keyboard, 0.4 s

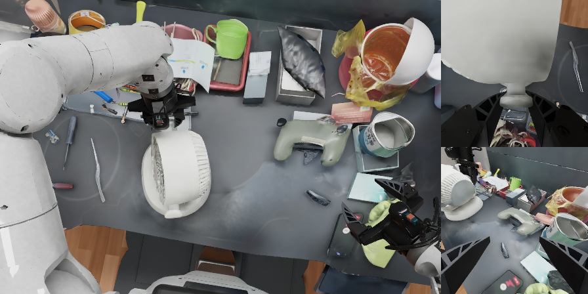R 309 849 48, -43 63 65, 83 -1 56, 89. L -130 923 228, 3 96 -29, -99 0 -11, 41. Camera 1038, 0 98 18, 100 0 0

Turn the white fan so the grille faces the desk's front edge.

R> a23 f5 w3 k1 q4 l1 L> a10 s2 q6 x41
